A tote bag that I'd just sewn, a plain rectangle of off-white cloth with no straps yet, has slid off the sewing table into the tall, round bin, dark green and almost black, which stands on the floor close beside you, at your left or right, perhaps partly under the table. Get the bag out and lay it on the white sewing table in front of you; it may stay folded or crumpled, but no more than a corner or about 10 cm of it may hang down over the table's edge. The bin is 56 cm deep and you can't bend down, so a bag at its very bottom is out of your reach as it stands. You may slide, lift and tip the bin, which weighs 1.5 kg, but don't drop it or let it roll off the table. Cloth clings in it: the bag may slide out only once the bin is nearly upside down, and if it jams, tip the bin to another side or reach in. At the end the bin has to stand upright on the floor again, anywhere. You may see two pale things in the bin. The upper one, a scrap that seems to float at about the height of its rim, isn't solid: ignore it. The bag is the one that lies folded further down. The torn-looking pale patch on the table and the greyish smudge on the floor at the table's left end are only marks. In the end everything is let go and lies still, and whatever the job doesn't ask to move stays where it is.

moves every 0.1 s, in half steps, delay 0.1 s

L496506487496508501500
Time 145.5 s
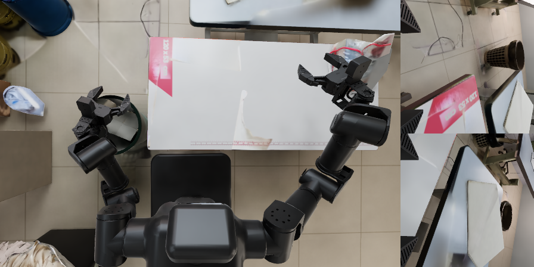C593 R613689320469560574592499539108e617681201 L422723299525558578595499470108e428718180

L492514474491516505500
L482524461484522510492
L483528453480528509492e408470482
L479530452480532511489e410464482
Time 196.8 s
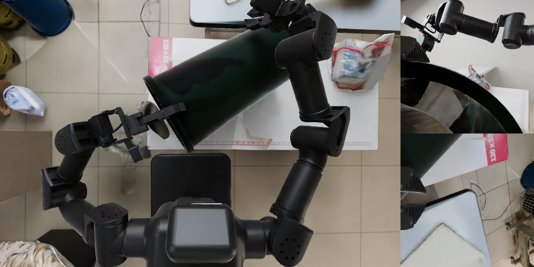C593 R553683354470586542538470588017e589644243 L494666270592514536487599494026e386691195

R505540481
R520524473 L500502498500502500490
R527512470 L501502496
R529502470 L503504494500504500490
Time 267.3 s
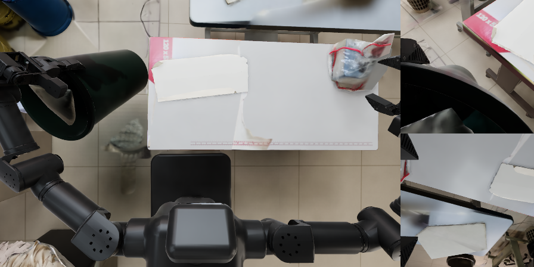C593 R636647292480578560476437574108e635635179 L393708313531588535441547434021e386657223

L505572444486522514490
L503572442486522514490
L501570439488520514490
L502568438488520514490
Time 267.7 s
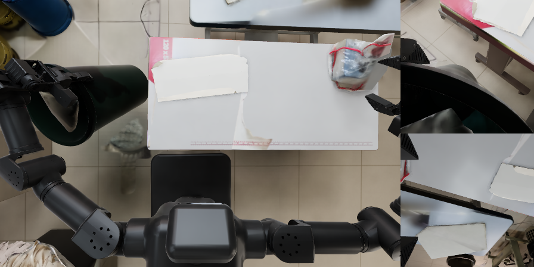C593 R636647292480578560476437574108e635635179 L395719304529592525429538441021e385661222

L500568435488520514490
L500568437490520513490
L494566434490520513490e492524476
L494566434490520513490e492524476
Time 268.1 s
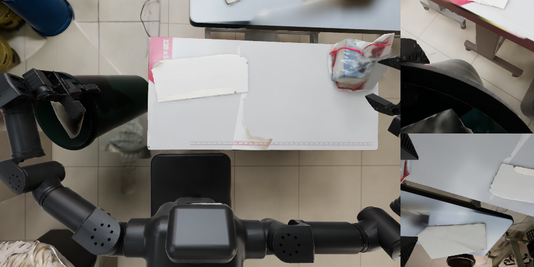C593 R636647292480578560476437574108e635635179 L397731294526595518420531449021e383664217

L496564437490518513490
L494564436490518513490
L484566433492518515490
L488566435492516515490
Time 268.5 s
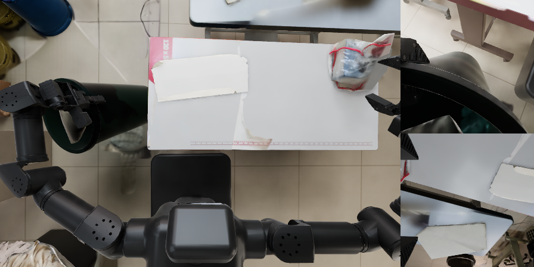C593 R636647292480578560476437574108e635635179 L397742284523597511412525459022e381668213

L491564440492516513490
L491566442492516513490
L487568443492514515490
L484570445493514517490
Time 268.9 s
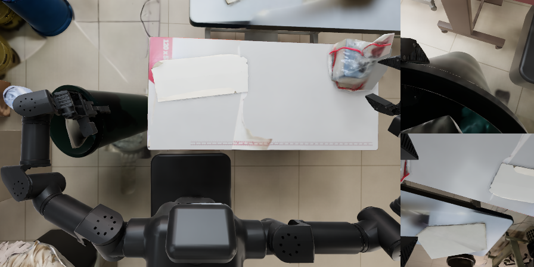C593 R636647292480578560476437574108e635635179 L398754275518598507407520468022e380670208

L484572447493512517490
L485572451494510515490
L485576455492510515490
L486574457491510517490
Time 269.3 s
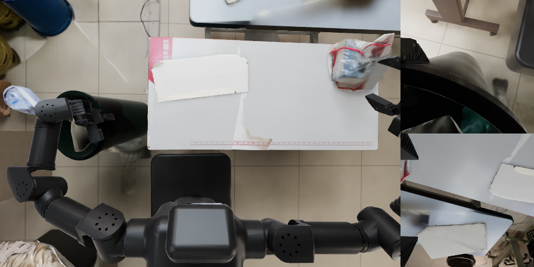C593 R636647292480578560476437574108e635635179 L397767268512599505404513474022e380674205

L486578461493506517490
L481580465493506519490
L483566469493504517490
L486566474491504519490
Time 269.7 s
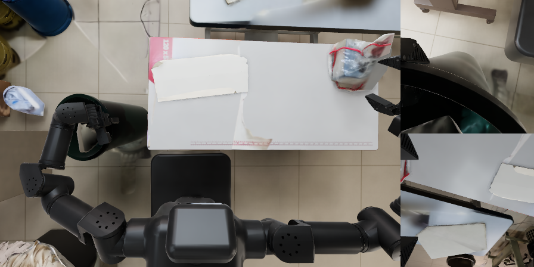C593 R636647292480578560476437574108e635635179 L398780265505600503403505478022e383679205

L489570478490502523490
L487554480493502521490
L484542483495502519490
L484540487495502521490
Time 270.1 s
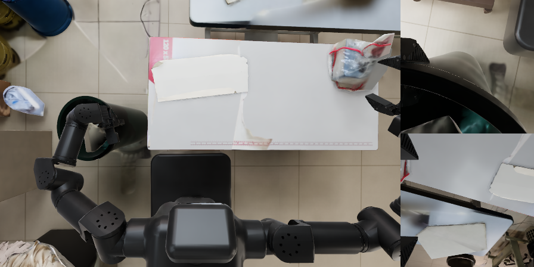C593 R636647292480578560476437574108e635635179 L400791264498600500402498478022e388685208

L483540481492502523490
L480530483493502519490
L478522488495502517490
L477518490495502517490
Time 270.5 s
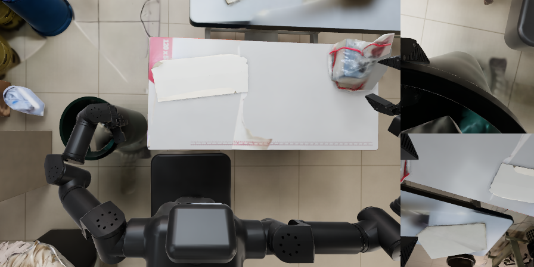C593 R636647292480578560476437574108e635635179 L402798264491600498403491478022e393689210

L476516486495504517490
L474516484493504517490
L474516486495502517490
L474516486495502517490
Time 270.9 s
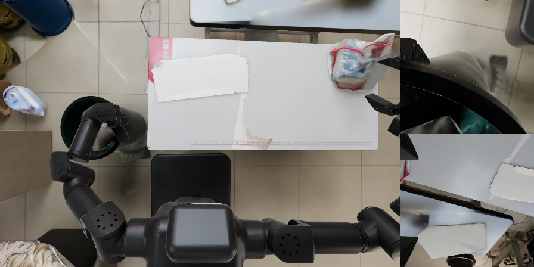C593 R636647292480578560476437574108e635635179 L403800264488599498403487478022e396691212

L472514486496502516490
L473508482494504513490
L470504485496504514490
L470502487496502514490
